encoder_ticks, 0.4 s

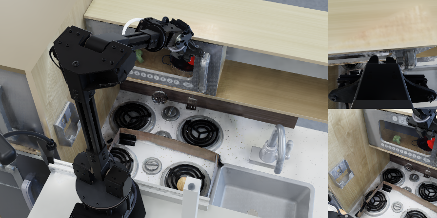R joints -11 -3 35 13 23 -19, 334 -60 379, 54 -5 -84, -8 -100 0, 10. Camera -365 -214 1084, 60 17 -78, 27 -96 0
1922,2018,2449,2194,2308,1837,10

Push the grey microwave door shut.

1902,1851,2555,2190,2370,1823,35
